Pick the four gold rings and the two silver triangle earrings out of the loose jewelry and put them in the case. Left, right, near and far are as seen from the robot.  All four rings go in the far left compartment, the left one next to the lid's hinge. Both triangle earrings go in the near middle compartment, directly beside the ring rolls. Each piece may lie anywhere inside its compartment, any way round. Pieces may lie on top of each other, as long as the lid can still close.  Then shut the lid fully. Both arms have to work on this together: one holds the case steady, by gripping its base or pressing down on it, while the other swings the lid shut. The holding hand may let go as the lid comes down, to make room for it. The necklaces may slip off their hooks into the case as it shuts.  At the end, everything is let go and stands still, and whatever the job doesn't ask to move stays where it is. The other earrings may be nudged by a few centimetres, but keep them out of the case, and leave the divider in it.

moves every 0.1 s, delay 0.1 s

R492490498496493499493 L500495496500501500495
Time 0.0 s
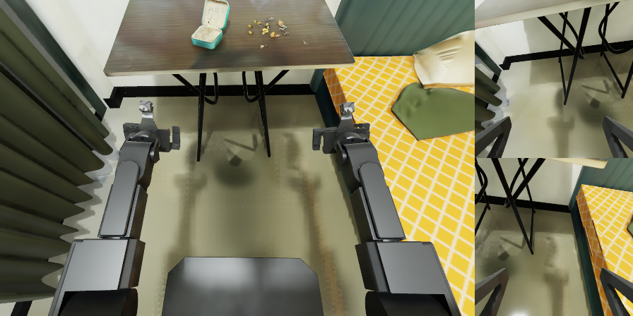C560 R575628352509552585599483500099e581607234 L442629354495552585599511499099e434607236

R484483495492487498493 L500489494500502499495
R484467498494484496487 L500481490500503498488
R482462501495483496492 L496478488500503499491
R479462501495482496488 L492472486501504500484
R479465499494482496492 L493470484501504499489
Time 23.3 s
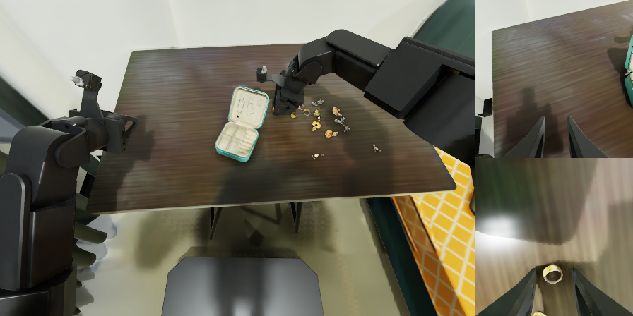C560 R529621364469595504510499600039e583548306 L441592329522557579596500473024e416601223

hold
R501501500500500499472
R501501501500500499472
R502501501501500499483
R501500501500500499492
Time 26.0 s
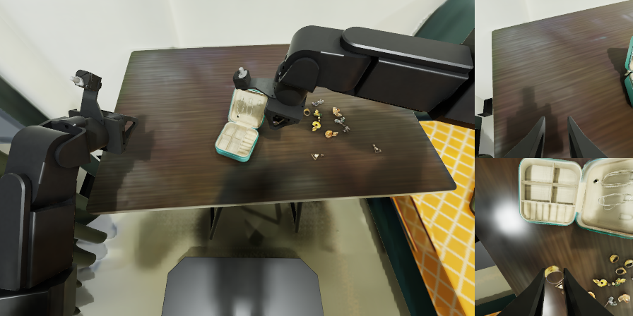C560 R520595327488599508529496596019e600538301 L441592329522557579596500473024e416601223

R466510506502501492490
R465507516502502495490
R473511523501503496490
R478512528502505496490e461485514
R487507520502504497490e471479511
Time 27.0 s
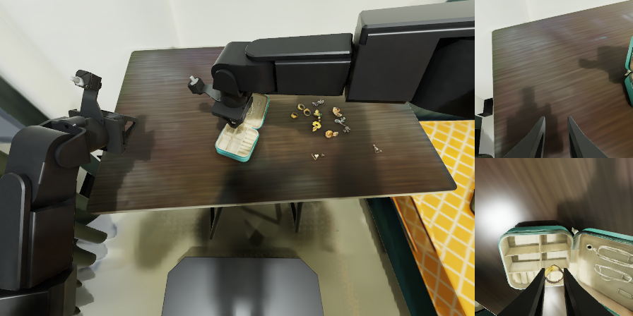C560 R497607338501600509538492592019e569533313 L441592329522557579596500473024e416601223

R499501509502500497490
R499497510
R498500506
R498503504
R498505502e493494501
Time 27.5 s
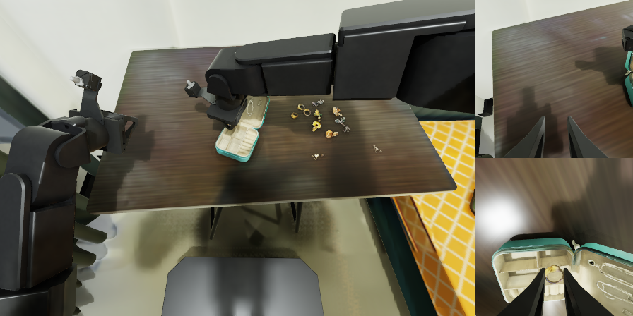C560 R496611340503600509539490592019e563531314 L441592329522557579596500473024e416601223

R498506502e492494501
R499503503
R498496506
R499495504
R500495503
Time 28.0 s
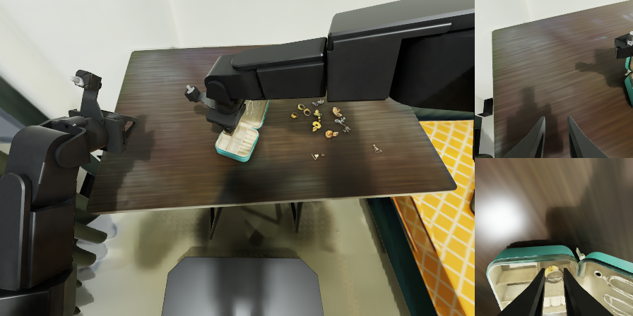C560 R495614340504600508539491592019e560531314 L441592329522557579596500473024e416601223

R500495503
R500495503
R500497501
hold
hold
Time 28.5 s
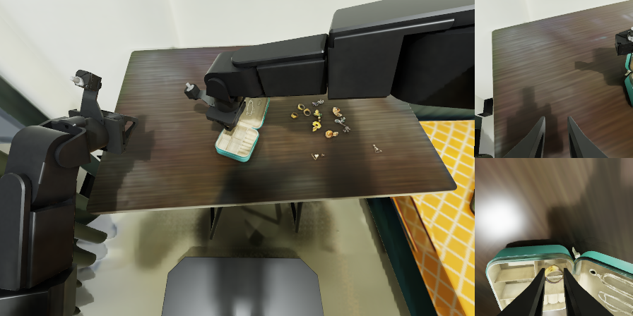C560 R495613341503600509538490592019e560530314 L441592329522557579596500473024e416601223

hold
R500501501499501500490
R499503502499502500490
R499504502
R499506501
R498506499
R497506498
R498505498
R498505497
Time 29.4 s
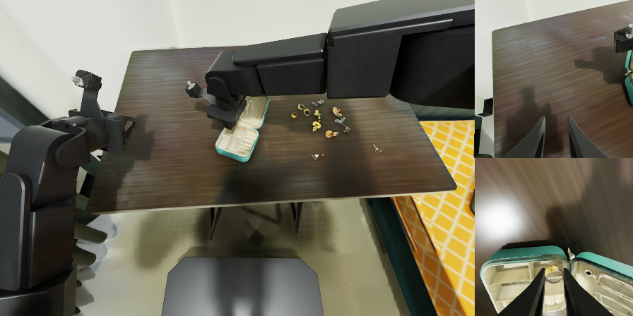C560 R495613342504599509540490591019e560530314 L441592329522557579596500473024e416601223

R499505497
R498505497
R498505497499501500514
R499505496499501500505
R500503497e498498500
Re499496501
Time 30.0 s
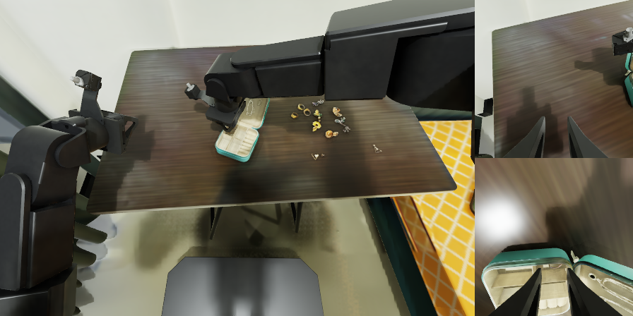C560 R495615341503600508540491591026e559531314 L441592329522557579596500473024e416601223

R501499502
R499497503
R499497502
R500490502
R500483502
R509477496
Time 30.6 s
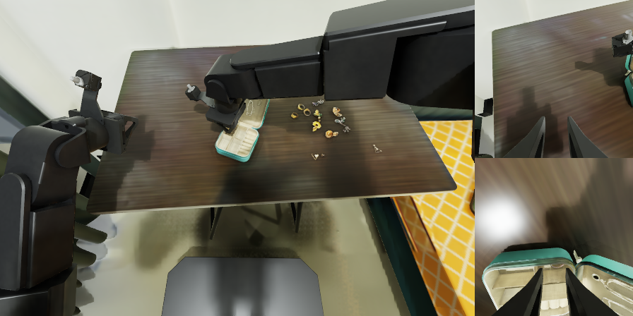C560 R495614341504600508541491591024e560530314 L441592329522557579596500473024e416601223

R517476487499501502500
R528482481498502502516
R533489481499502502516
R531494477499500502511
R532496479498501501500e534491494
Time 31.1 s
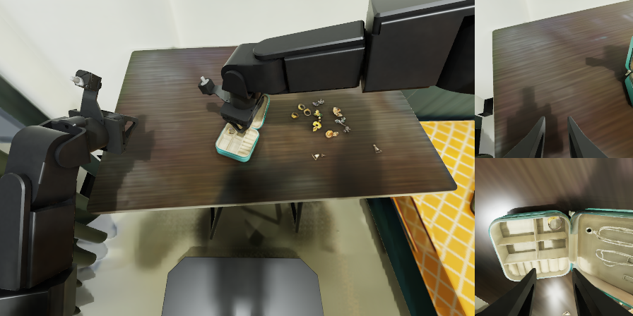C560 R505607335504600507544492589039e572525314 L441592329522557579596500473024e416601223

R535497483498502501500e534490492
R536498486
R538502496498503500500
R537503506498503501500
R535502514499504501500
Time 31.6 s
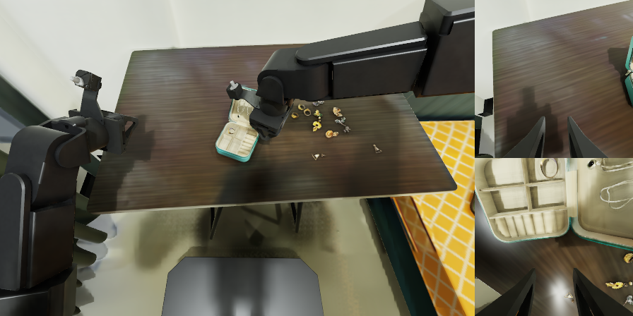C560 R520606331502600505547494588040e586522310 L441592329522557579596500473024e416601223

R534502522499506500500
R531503530499506500500
R529504533500505500500
R529503536500506500500
R529503538500506500500
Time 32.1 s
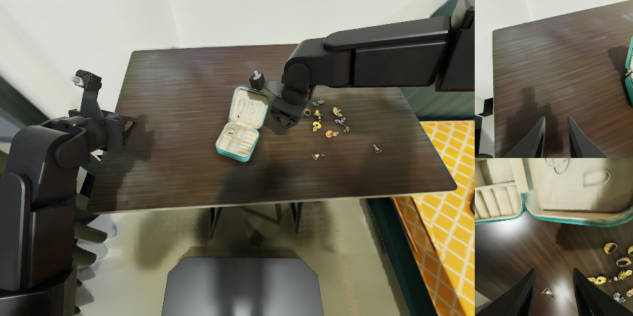C560 R532607340500600502549498587040e593521307 L441592329522557579596500473024e416601223

R527503539500507500500
R526503538500507500500
R525504537500506500500
R520506534500505500500e493511503
R512505522500504500500e496511501
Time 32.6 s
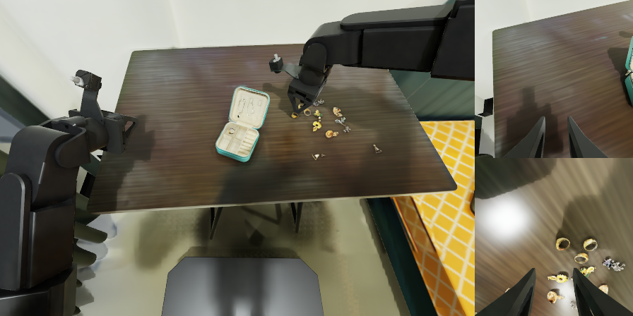C560 R544608356501600501554498584040e592522308 L441592329522557579596500473024e416601223

R509512515499504501500
R508518509
R509519511499503500500
R508516509
R508514507
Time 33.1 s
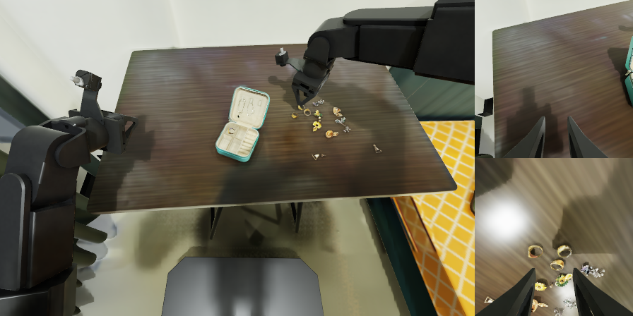C560 R548611364500600501557499582040e588525309 L441592329522557579596500473024e416601223

R505511503
R504512500
R502514498
R502516497
R501516497
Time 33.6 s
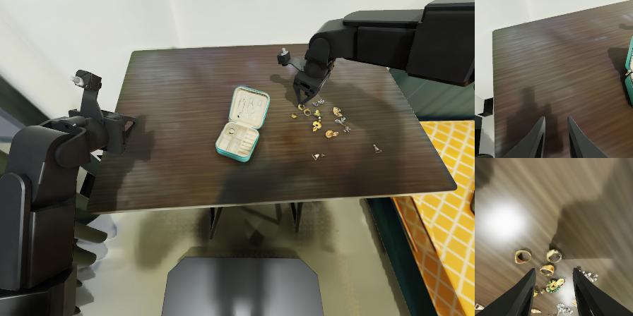C560 R549614367500600502558498582040e586527310 L441592329522557579596500473024e416601223

R502516497
R502513497
R502511496
R502509496
R501508496
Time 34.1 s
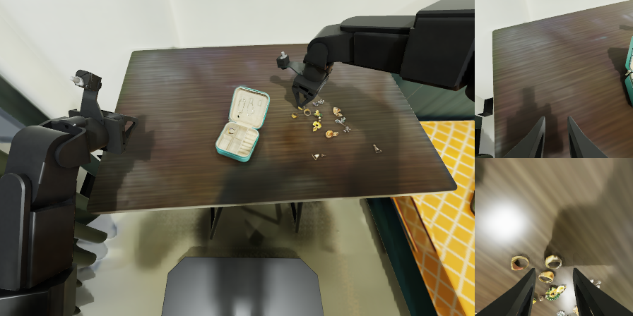C560 R549616367500600502558499581040e585529310 L441592329522557579596500473024e416601223

R501508496
R501508496
R501507497
R501504498
hold
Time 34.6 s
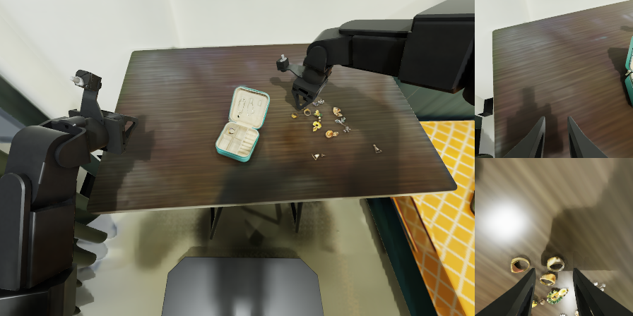C560 R549618366500600501558499582040e585530310 L441592329522557579596500473024e416601223

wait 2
R501504501499501501500
R502507502
R502508502
R500507500
R499505500
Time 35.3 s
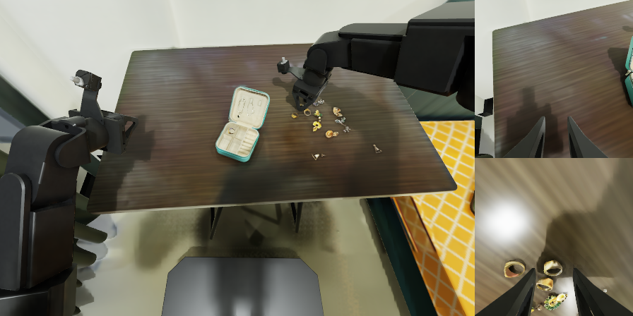C560 R550620367499600500558500581040e584531310 L441592329522557579596500473024e416601223

R499505500
R500503499
R500502499
hold
hold
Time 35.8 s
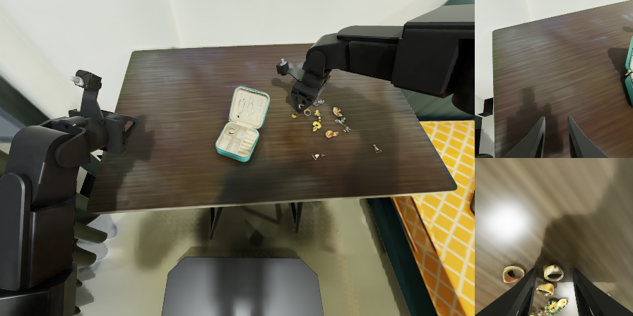C560 R550621367499600500559501581040e583532310 L441592329522557579596500473024e416601223

R500501499500500500470
R500501500500500500470
R500501499500500500482
R500500500500500500492
R501501499500500500492
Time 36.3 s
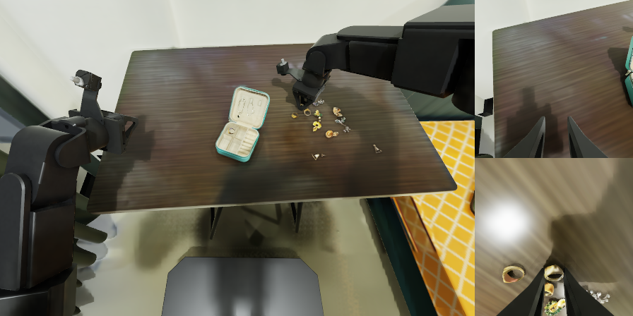C560 R550621367499600500559500581019e583532310 L441592329522557579596500473024e416601223

R501501500500500500492
R500489499
R499477498
R492462490
R485448486503498501490
R476457478503495502490
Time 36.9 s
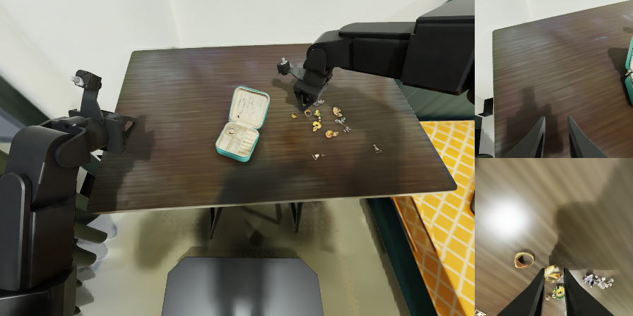C560 R550616363503600499560499580019e587529309 L441592329522557579596500473024e416601223

R469473472502493503490e518489494
R470485468501494502490e512497495
R471490467501495503490
R475494465501495502490
R476495466501495501490
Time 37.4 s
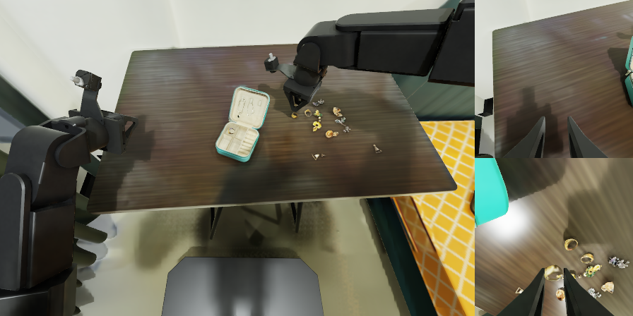C560 R539607351502600503556497583019e593524307 L441592329522557579596500473024e416601223

R473497466500494501490
R471498468500494500490
R469498470500495500490
R460499475501493501490
R458500480501493501490
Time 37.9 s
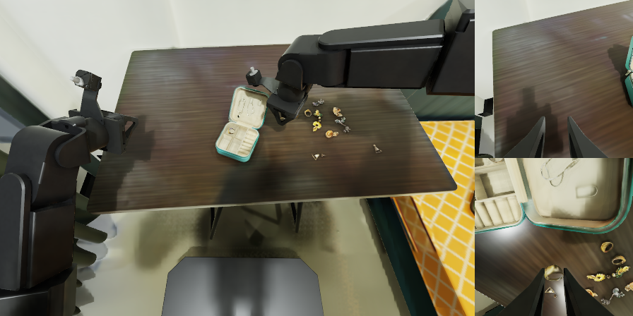C560 R527605338502600505552495585019e591524308 L441592329522557579596500473024e416601223

R460501484500494500490
R461501495501494499490e464497511
R461502505501495499490e460496511
R465500514502497499490
R480495517
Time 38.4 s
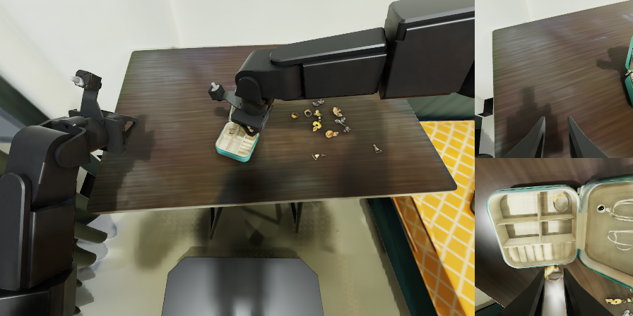C560 R508608333503600506542494590019e576526313 L441592329522557579596500473024e416601223

R486497516502500500490
R485500515
R480501514502500500490
R481501510e477496503
R487503508501499500490e482496502
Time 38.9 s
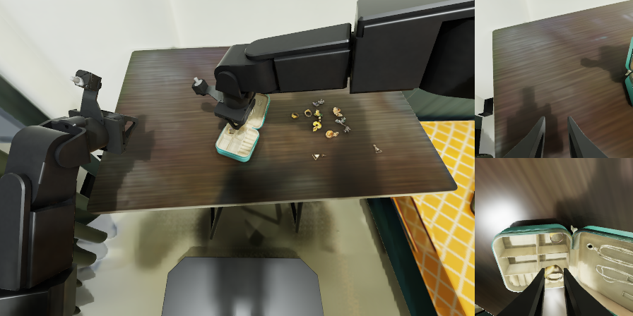C560 R499609338502600508541492591019e566527314 L441592329522557579596500473024e416601223

R496501508
R497499508
R498501507
R496503506
R496504504
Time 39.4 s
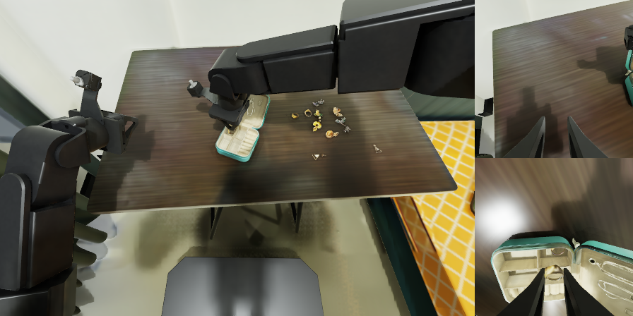C560 R497611340503600508540492591019e562527315 L441592329522557579596500473024e416601223

R496506503
R497506502
R498503502
R498500502
R498500502
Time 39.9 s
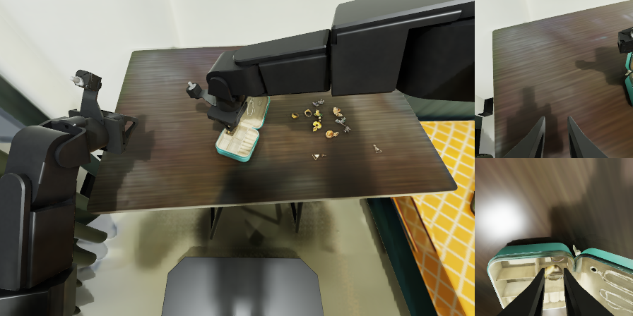C560 R496613340503600508540492591019e560528315 L441592329522557579596500473024e416601223

R498500502
R498500502
hold
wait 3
R500502501
R500505502
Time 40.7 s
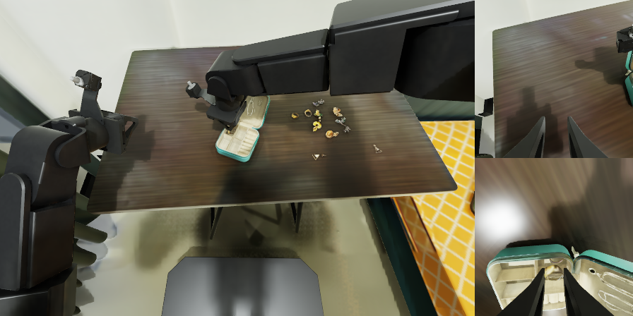C560 R495613341503600508540491591019e560528315 L441592329522557579596500473024e416601223

R500506502
R500505500
R500503500
hold
hold
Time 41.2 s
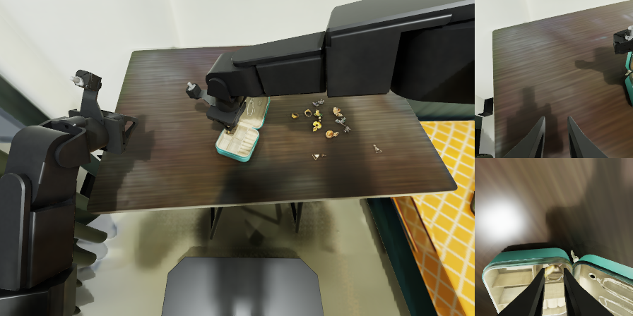C560 R495614342503600508540491591019e559529315 L441592329522557579596500473024e416601223

hold
R501501499500501500514
R500501499500500500505
hold
hold
hold
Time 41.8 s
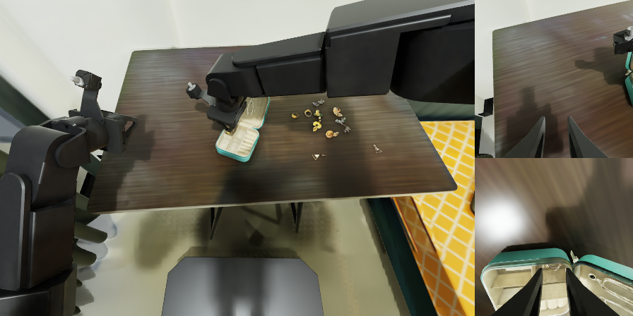C560 R495615342503600509541491591024e559529315 L441592329522557579596500473024e416601223

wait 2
R500493499
R501487500
R506478495500505500500
R512471492500510501500
R520473486500512503512
R526479482501514503512
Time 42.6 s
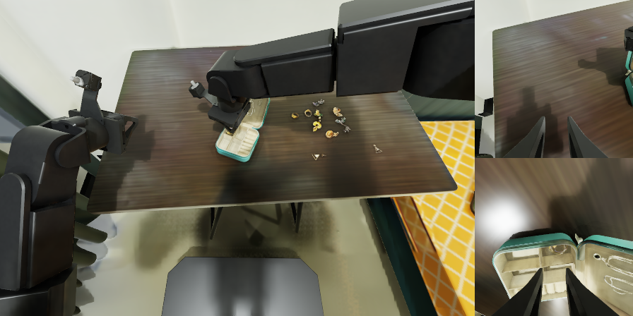C560 R499610338505600507549491587026e563527314 L441592329522557579596500473024e416601223

R523487478500511502508
R521489476499511503500
R522491475499514503500
R519493480499510503500e522496496
R520498482498512503500e522499495
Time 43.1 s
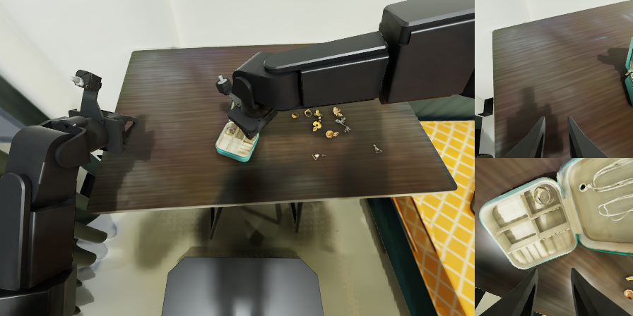C560 R511606329504600507570492571035e577527312 L441592329522557579596500473024e416601223

R524496487499516501500
R529497493498518502500
R528500499498519503500
R525500509499520503500
R523499515499520503500
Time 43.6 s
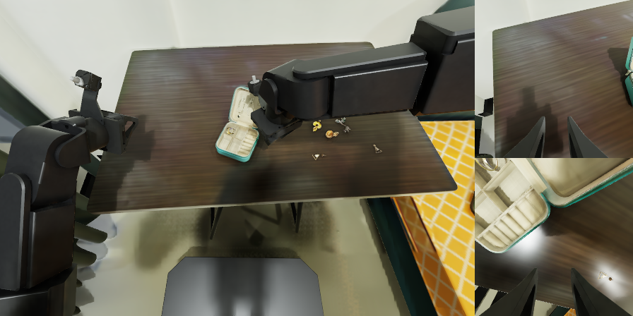C560 R523607326504600504588494548035e587529309 L441592329522557579596500473024e416601223

R522500525500520503500
R523501534500521502500
R519501528500516501500
R517501530500515501500
R518502533499517502500
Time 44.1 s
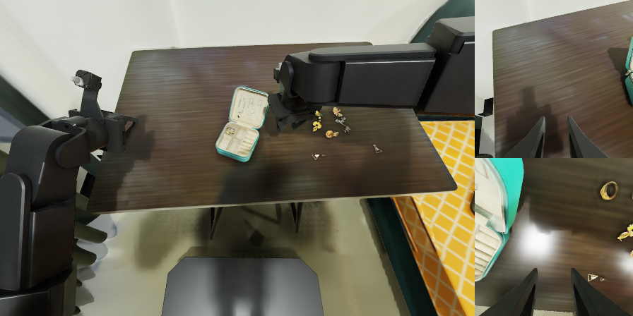C560 R531608335502600503597497523035e592532307 L441592329522557579596500473024e416601223

R517501532500516501500
R516502532500516501500
R515503532500517502500e498510499
R513503530500515502500e496511500
R510507524500513502500
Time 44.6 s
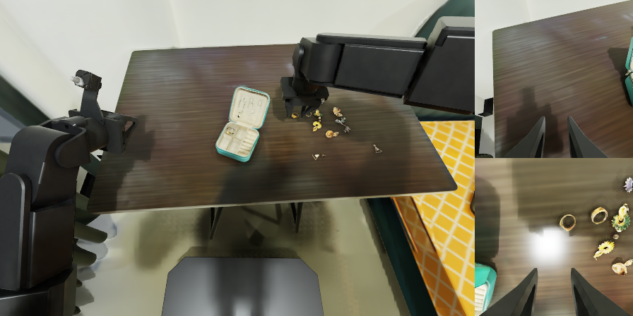C560 R539610349501600501600499498035e592534306 L441592329522557579596500473024e416601223

R508509521500511501500
R505509517500509501500
R504508514500508501500
R503503510500506502500
R501504506500503502500
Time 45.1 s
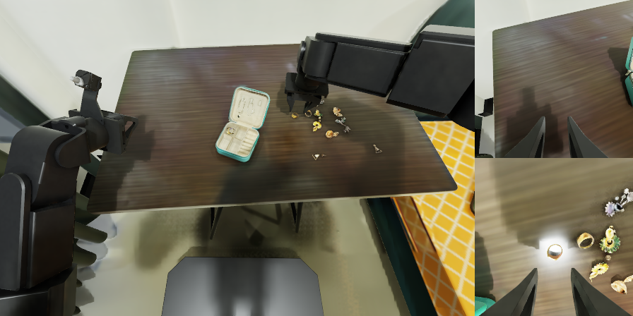C560 R543614356502600501599499483035e589539307 L441592329522557579596500473024e416601223

R500505504
R500507503
R499506503
R499505504
R499504504
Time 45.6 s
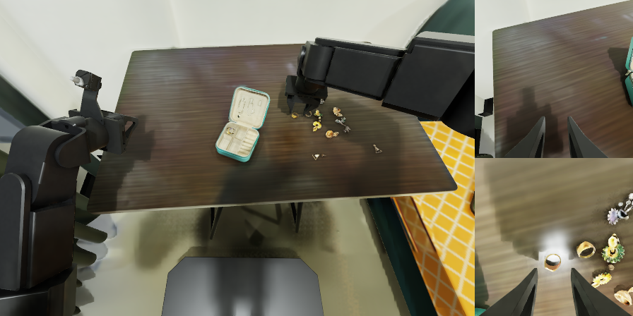C560 R544618357501600501599499483035e588540306 L441592329522557579596500473024e416601223

R499502503
R499499503
R499498503
R499498503
R498498503
R498498503
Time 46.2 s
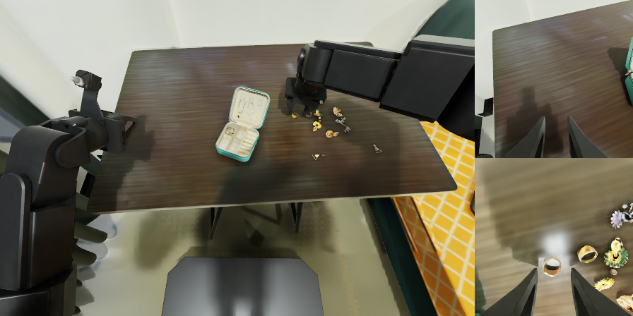C560 R544619358501600501598499482035e588541306 L441592329522557579596500473024e416601223

R499498502
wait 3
R500503500
R500505500
R500508499
R499509498
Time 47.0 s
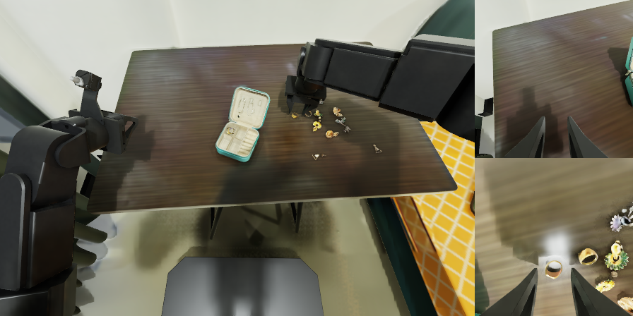C560 R544619359500600502598500482035e588542306 L441592329522557579596500473024e416601223

R499508498
R499506499
R500504499
R500502499
R500502499
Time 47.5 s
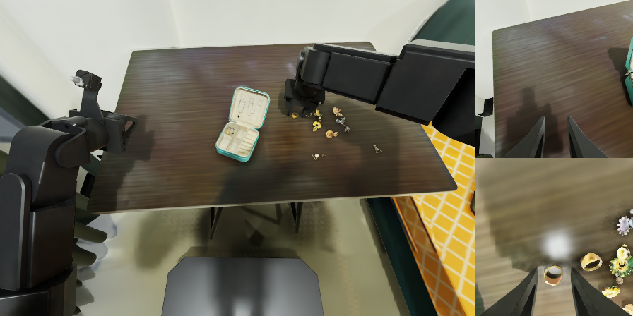C560 R544621359500600501598500482035e587543306 L441592329522557579596500473024e416601223

R499502499
R500502499499500500475
R500501499499500500475
R500501499500500500486
R499501499500500500492
R499501499500500500492
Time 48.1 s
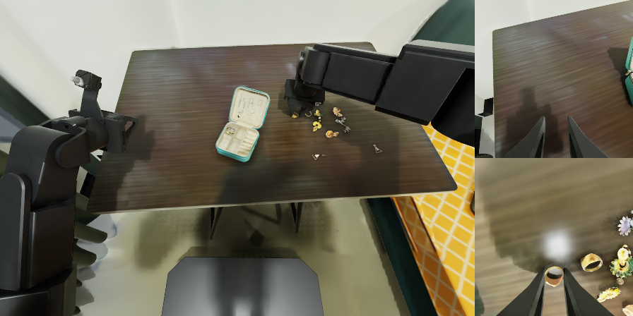C560 R544621359500600501598500482019e587543306 L441592329522557579596500473024e416601223

R499501499500500500492
R498488498
R498475497
R493463493501496500490
R492454492503493500490
R491462488504486499490
R489477482503480498490
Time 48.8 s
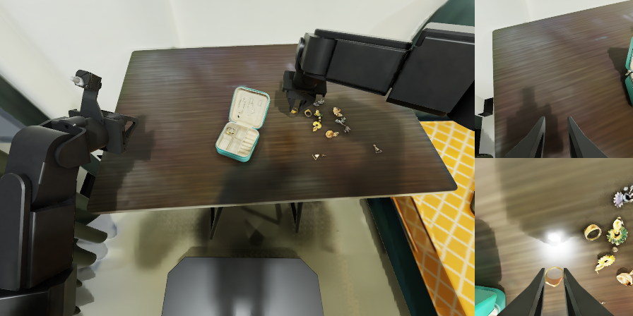C560 R539610354499600500599501486019e589538307 L441592329522557579596500473024e416601223

R488488477502479497490
R487490476502479498490
R485490476502479498490
R485491475503479498490
R482493478503479498490
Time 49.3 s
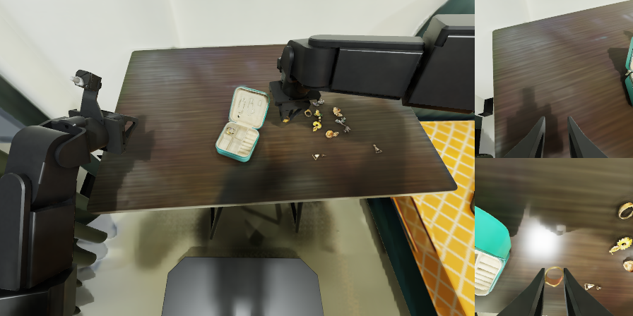C560 R531607342500600501598499520019e590533307 L441592329522557579596500473024e416601223

R480493480502479498490
R477494486503479497490
R473493489503478498490
R472494494502478498490
R475495500503480498490
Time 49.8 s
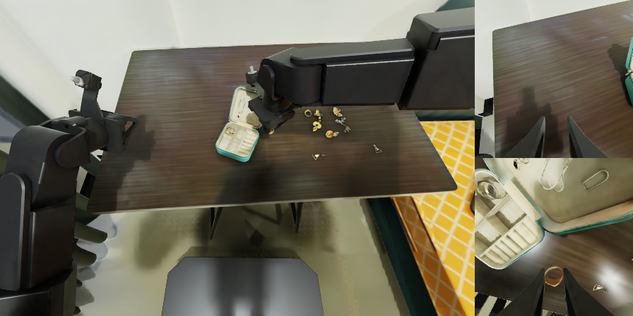C560 R519607332502600502584497554019e584530310 L441592329522557579596500473024e416601223

R474496508504481498490
R474497513504481497490
R474498519504483497490e467484508
R476498521504485497490
R485497520503491497490
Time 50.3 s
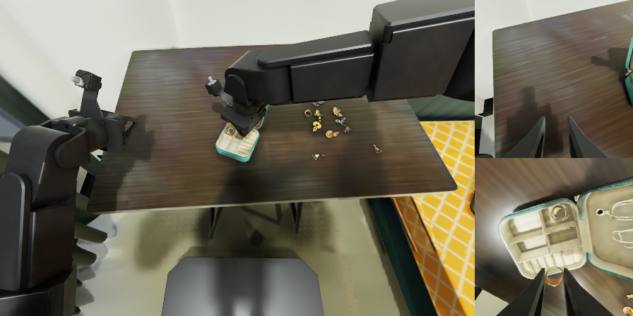C560 R503607332501600504559496581019e572527313 L441592329522557579596500473024e416601223

R489500517503492498490
R492503516503491498490
R492503515504491497490
R493501514503493498490
R498502512503497498490
